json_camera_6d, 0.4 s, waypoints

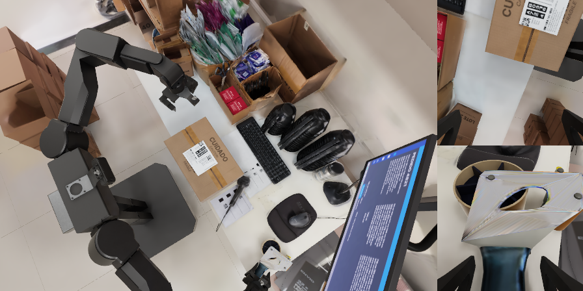R 200 566 1185, 51 -47 72, 79 59 -17, 61. L -143 -181 1035, 10 36 93, -66 72 -20, 99. Camera 1331, 0 -26 -96
{"right": {"position": [0.200, 0.566, 1.185], "rotation": [0.347, -0.651, -0.675, 0.786, 0.595, -0.169], "gripper": 0.061}, "left": {"position": [-0.143, -0.181, 1.035], "rotation": [0.744, 0.593, -0.308, -0.660, 0.723, -0.204], "gripper": 0.099}}

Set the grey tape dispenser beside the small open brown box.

{"right": {"position": [0.197, 0.566, 1.187], "rotation": [0.352, -0.647, -0.676, 0.787, 0.596, -0.159], "gripper": 0.005}, "left": {"position": [-0.143, -0.181, 1.035], "rotation": [0.744, 0.593, -0.308, -0.660, 0.723, -0.204], "gripper": 0.100}}
